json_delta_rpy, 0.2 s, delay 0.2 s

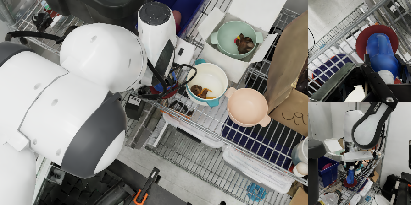R 616 25 76, 8 -5 -100, 54 84 0, 40. Camera 183 -235 1110, 31 21 -93, 56 -83 0

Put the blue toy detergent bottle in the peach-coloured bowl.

{"arm": {"position": {"x": -0.3, "y": -25.2, "z": 35.8}, "rotation": {"roll": 0.4, "pitch": 0.7, "yaw": -2.3}, "grip": 0.00}}
